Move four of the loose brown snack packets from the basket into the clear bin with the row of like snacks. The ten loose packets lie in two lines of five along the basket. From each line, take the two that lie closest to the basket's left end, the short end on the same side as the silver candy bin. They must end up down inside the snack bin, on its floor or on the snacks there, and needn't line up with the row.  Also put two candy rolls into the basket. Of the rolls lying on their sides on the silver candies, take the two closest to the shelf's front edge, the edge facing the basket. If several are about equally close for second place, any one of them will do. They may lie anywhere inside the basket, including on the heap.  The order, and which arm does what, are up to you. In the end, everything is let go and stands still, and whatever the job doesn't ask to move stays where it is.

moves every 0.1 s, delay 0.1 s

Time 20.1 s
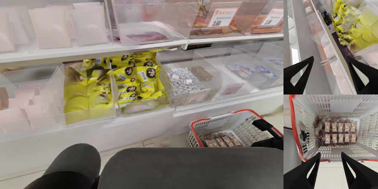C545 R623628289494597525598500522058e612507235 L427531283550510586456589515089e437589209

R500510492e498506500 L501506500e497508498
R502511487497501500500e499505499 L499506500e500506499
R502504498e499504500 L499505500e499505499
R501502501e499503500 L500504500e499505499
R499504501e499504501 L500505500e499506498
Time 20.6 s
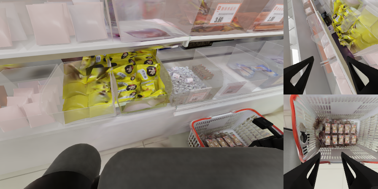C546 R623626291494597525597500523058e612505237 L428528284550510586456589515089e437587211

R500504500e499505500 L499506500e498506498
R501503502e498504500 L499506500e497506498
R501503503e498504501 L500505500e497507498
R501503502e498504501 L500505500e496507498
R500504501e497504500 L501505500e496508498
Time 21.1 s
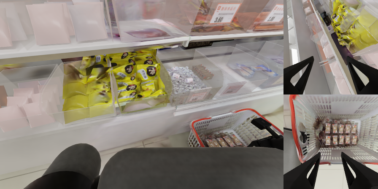C546 R622627292494597525597500523058e612506237 L427530284550510586456589515089e437587211

R501509495e498506500 L501506500e497508499
R502510489497501500500e499506500 L500505500e499506499
R501504499e499504500 L499504500e499505499
R499503503e499504500 L499504500e499505499
R499504501e499504500 L499505500e498505498
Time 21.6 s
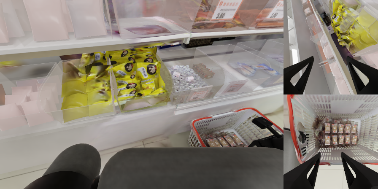C546 R624628288494597525598500522058e612507234 L429531283551510585456589515089e437589210

R501502500e498503500 L500504500e498505498
Re498502500 L500503500e498505498
Re498502501 L500503500e497504498
Re498502501 L500503500e497504498
R500502499e498502500 L500502500e497504498
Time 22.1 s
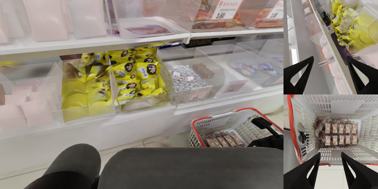C546 R624629288494597525598500522058e612507234 L428531283551510585456589515089e437589210

R500502499 L500502500
hold
hold
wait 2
R498512501500501500500
R495523501499502500500
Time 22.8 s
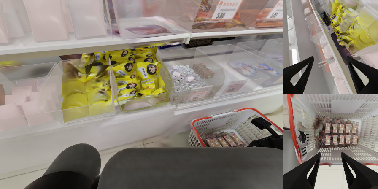C546 R624629288495597525598500522058e613509235 L428531283551510585456589515089e437589209

R486542500497503501500
R480555498496503501500
R481566498497503502500
R484570498498502502500
R490564496
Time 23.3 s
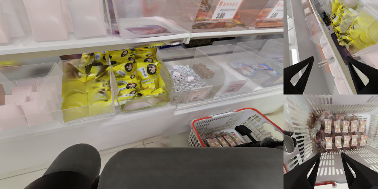C546 R620652289497598521598499518058e618523248 L428531283551510585456589515089e437589209

R491554499
R494537498
R496525497
R498512499
R499505501
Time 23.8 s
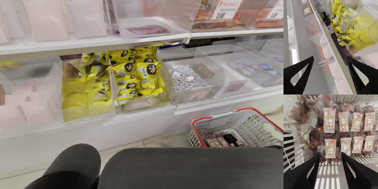C546 R618671288497598520598500518058e618540256 L428531283551510585456589515089e437589210

R499502500
R499502500
R499502500
R499502500
hold
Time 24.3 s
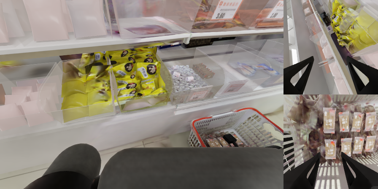C546 R618672288496598520598500518058e618542257 L428531283551510585456589515089e437589210

R499506500
R498510500499500500500
R497512499
R497512498
R499512498
